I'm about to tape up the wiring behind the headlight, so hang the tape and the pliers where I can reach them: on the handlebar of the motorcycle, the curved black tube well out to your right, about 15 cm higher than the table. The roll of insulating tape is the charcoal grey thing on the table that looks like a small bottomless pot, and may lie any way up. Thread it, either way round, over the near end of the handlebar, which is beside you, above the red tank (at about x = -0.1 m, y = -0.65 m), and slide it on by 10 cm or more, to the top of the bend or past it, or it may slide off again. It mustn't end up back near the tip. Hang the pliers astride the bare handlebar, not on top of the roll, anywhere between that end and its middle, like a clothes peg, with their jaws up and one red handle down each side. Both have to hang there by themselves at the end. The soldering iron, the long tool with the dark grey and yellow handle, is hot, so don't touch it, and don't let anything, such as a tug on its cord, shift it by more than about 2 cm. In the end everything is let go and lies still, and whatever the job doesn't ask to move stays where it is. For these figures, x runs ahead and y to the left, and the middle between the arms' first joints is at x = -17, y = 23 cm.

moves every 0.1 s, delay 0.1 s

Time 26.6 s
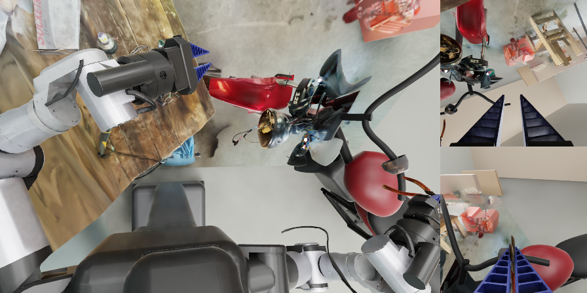C603 R685614206589519542543501410007e605650149 L523643298568558544473464589026e419626237

R542508504
R537511509
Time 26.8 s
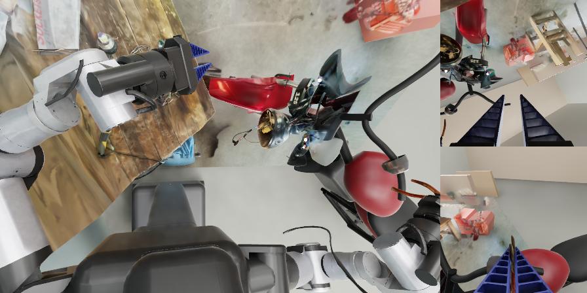C603 R694615207589519541541500409007e606650150 L523643298568558544473464589026e419626237

R523517507
R511520504
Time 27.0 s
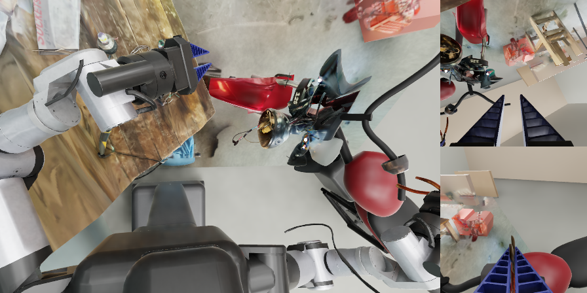C603 R698618209589519541541500409007e607650151 L523643298568558544473464589026e419626237

R506522502
R505521503
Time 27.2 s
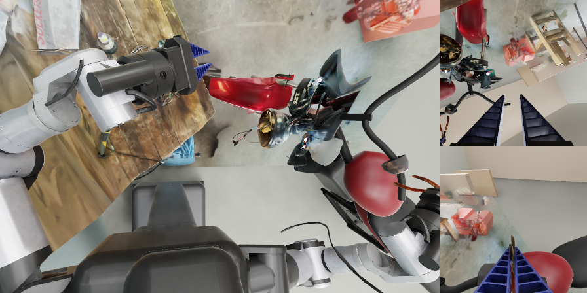C603 R700623209589520540541500409007e605652151 L523643298568558544473464589026e419626237

R506527503
R507532504
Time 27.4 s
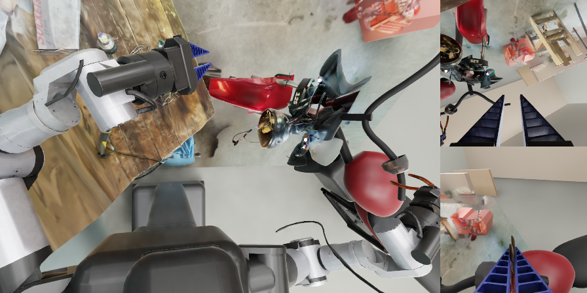C603 R701627210589520540541500409007e604654151 L523643298568558544473464589026e419626237

R507536503
R507534504
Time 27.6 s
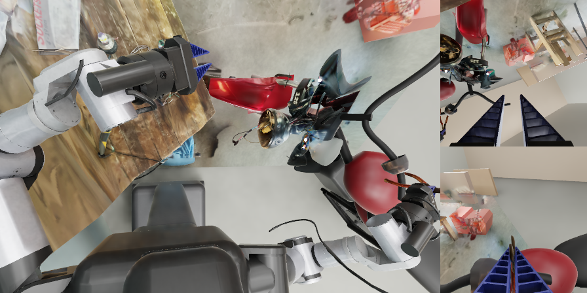C603 R703636211589520540541500409007e600659151 L523643298568558544473464589026e419626237

R506528503
R504521503
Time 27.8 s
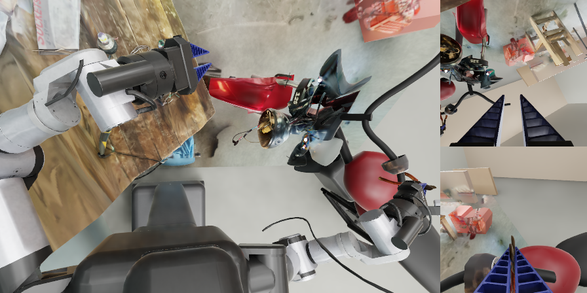C603 R704642211589520540541500409007e598661152 L523643298568558544473464589026e419626237

R503516502
R503514502
